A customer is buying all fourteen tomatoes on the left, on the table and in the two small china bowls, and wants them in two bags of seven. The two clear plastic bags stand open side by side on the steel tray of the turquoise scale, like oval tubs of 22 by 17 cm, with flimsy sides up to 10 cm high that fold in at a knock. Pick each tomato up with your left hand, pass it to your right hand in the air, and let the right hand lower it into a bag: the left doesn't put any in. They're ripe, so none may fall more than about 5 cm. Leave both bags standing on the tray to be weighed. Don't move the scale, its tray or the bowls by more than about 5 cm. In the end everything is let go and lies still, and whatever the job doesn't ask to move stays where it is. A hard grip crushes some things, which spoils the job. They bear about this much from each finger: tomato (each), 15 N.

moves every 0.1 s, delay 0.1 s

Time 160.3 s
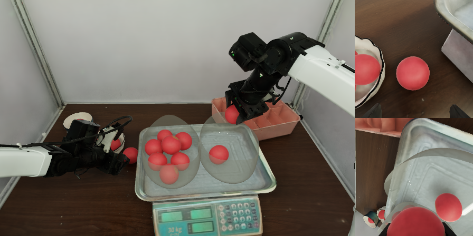C539 R543605377480592535539540417050 L452645374537568564586500449076

R512503494497503496500 L499502501
R511502496498502496500 L500502501
R510502497498502496500
R510501497498502497500
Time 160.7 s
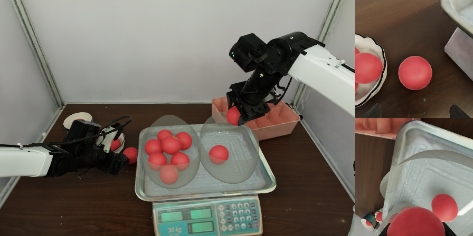C539 R544605376482592533539538416050 L452645374535568564587501451076

R507501497498502498500
R504500499
hold
hold
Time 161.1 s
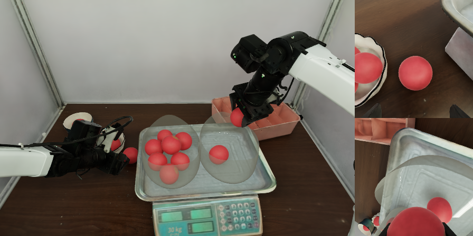C539 R547606375485594532538535414050 L452645374535568565588501452076

hold
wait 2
R500508501497500498500 L503505504
R500516501494500496500 L506510509
R502534503489500492500 L510517516
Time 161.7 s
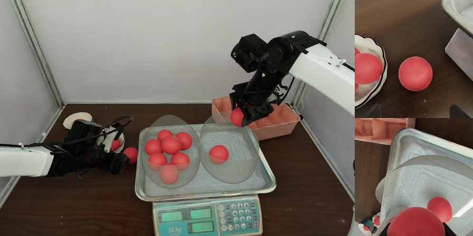C539 R547606375485594531538535414050 L452646375535568565588501452076

R505549502484499489500 L512521520
R508552503484499489500 L513519521
R509549503486499491500 L513516521
R509538502491498495500 L511511518503500498500
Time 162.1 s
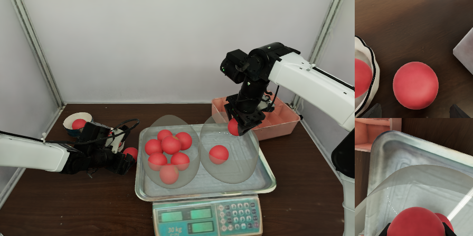C539 R548619378495598519539520410050 L455653380534570563588501452076

R509532500494497497500 L510509517503500498500
R506526499496496498500 L508507513
R502520500498496500500 L507505511
R499512499499496501500 L505503507
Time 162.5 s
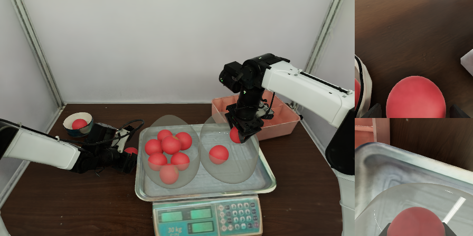C539 R551627379499599514539513409050 L458657385535569564588501452076

R499509498499497500500 L504502505
R500505497499497500500 L502501502
R500505496499497500500
R500505495498497500500 L500501500500500500495
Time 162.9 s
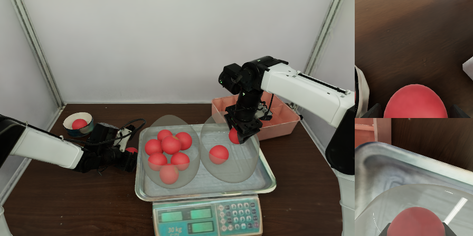C539 R551629380499599514539514409050 L459658387535567565588501452076

R501505495498497500500 L500502500499500500495
R501503495498497500500 L500502500499500500495
R500501496 L500502500499500500495
R500499497 L500502499499500500495
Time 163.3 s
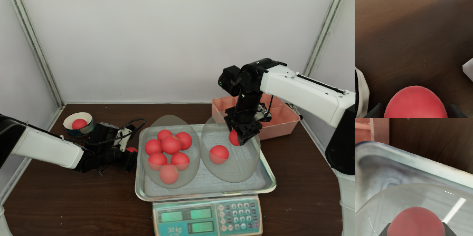C539 R551630379499599513541512410050 L459658387535567565588501452071

R500498498 L500502499499500500495
R500497498 L500501499499500500495
R500496499 L500501499499500500495
R500496500 L500501499500500500495
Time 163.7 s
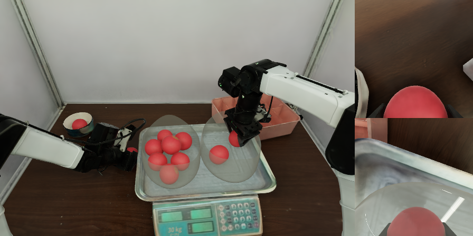C539 R551631378499599512542511410050 L459658387535567565588501452063

R500496500 L500501499500500500495
R500496500 L500501499500500500495
R500497500 L500501499500500500495
R500498500
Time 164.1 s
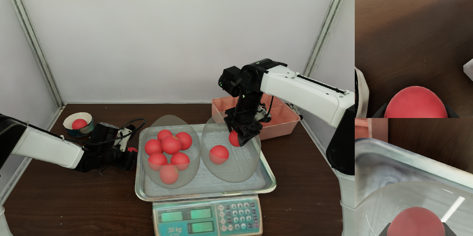C539 R551630378498599512542512410050 L459658387535567565588501452058

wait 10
L499501499
hold
L499501499
hold
R500499501501500500509 L498498498
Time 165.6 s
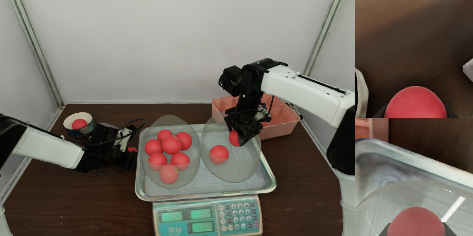C539 R551630378498599512542512410050 L459658387535567565588501452057

R500499501501500500509 L498495497
R498494499500500500506 L496487493
R497489496 L494478490
R494474492501500501500 L491466486501504499500
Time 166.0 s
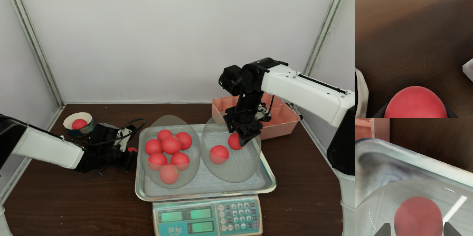C539 R551630379498599513542513410058 L459658387535567565588501452057

R493466486501500501500 L491453486504508497500
R487451481508498506500 L493442483509516494500
R480441476514494511500 L494438479512524492500
R464445468519486518522 L500433468515531490500
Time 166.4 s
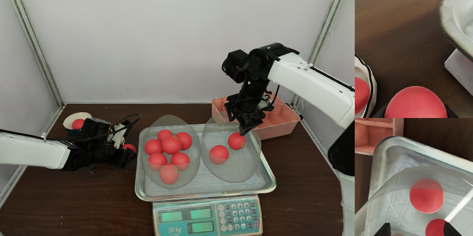C539 R549619380493598520541521411058 L458649382540565565585500448057

R451453465522479522522 L509427457518537489500
R437474465523472524514 L522423443518540489500
R425488470523467524500 L530421434518540489500
R416496475524464524500 L534428429516536490500
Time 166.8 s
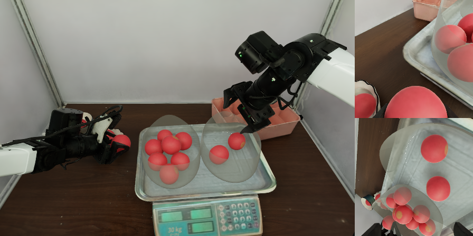C539 R538599366467587538548549428079 L458626372566547559566502425057

R412496477526463525500 L537435426513533492500
R410493475527462527500 L534446434510527494500
R410490471528461528500 L528453445508521495500
R415486471527462528500 L518460464507514496500
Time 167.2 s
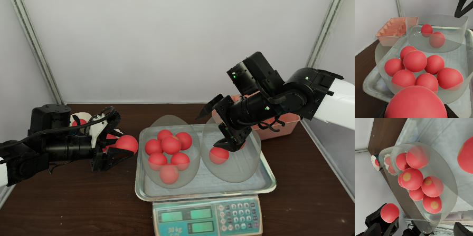C539 R516600356439570537555571457079 L470609352584535541541508409057

R419485471526464527500 L512466475506510496500
R429486475523469524500 L505474487505506497500
R435490477520473521500 L502478493504504497500
R443501483516479515500 L501479495504503497500
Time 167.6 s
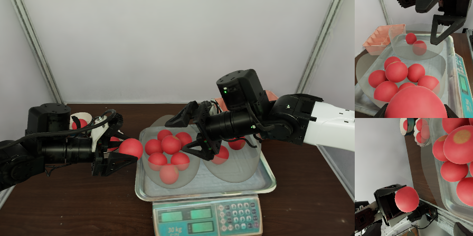C539 R496595348415546526545589489079 L474605346588533534533509406057

R451510486512483510500 L501478496505503497500
R457515491508488506500 L501478496505503497500
R461516495506492505500 L500477497505502497500
R461514497505494504500 L500479497505502497500
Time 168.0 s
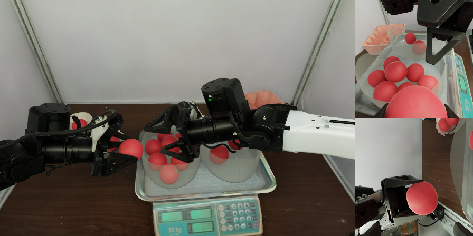C539 R484596345409538518538592502079 L474604345588533534533509406057

R460509499505495504500 L500486497503502498500
R461504500505496505495 L500496498
R463505500505497505495 L500503500
R469507500504497504495 L500505501
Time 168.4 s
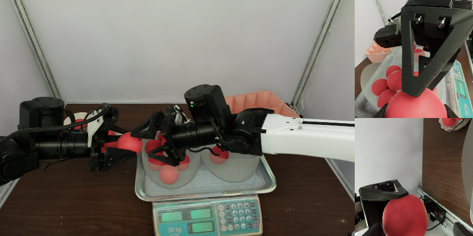C539 R476599346408537516538593504076 L474598344590529533531512406057

R473507499504498503495 L500504502
R479505499503498503495 L500503502
R484504498503498503495 L500503502
R486504497503498503495 L500502502
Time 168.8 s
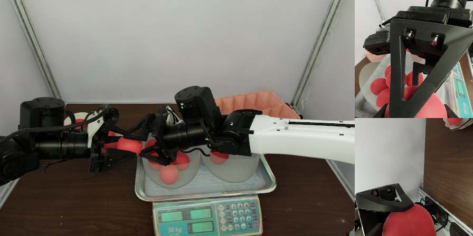C539 R471600346408536515537593504070 L474599344590530533530512405057

R487504497503498503495 L500502502
R487505497503498502495
R487505497503498502495
R489505497503499502495
